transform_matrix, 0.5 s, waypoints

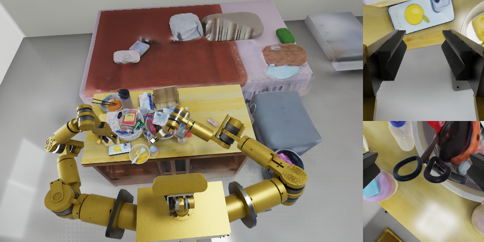R 470 119 120, 33 28 -90, 65 -76 0, 87. L 418 396 194, 7 -1 -100, -17 -99 0, 40. Camera -166 1 1322, 52 -3 -85, -8 -100 -1
right matrix: 0.685 0.648 0.332 0.470 0.584 -0.762 0.280 0.119 0.434 0.002 -0.901 0.120; gripper: 0.087
left matrix: 0.983 -0.170 0.068 0.418 -0.170 -0.985 -0.008 0.396 0.068 -0.004 -0.998 0.194; gripper: 0.040

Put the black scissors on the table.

right matrix: 0.687 0.649 0.328 0.468 0.586 -0.761 0.278 0.119 0.430 0.001 -0.903 0.099
left matrix: 0.983 -0.170 0.068 0.418 -0.169 -0.986 -0.008 0.396 0.068 -0.004 -0.998 0.194; gripper: 0.041
